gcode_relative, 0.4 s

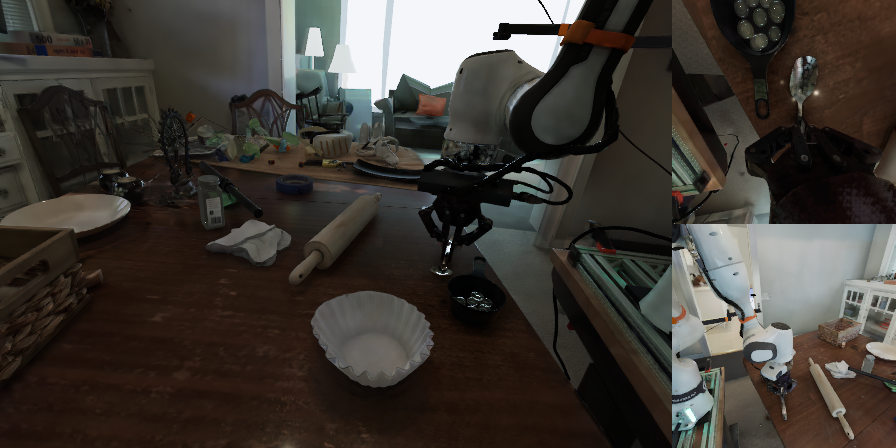R 363 -83 16, 0 0 -100, 98 -21 -1, 10. Camera 452 530 334, 19 -89 -42, -97 -23 5

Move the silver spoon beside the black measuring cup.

G91 G1 X-0.3 Y0.1 Z-0.7 A0.0 B0.0 C0.0 S0.4
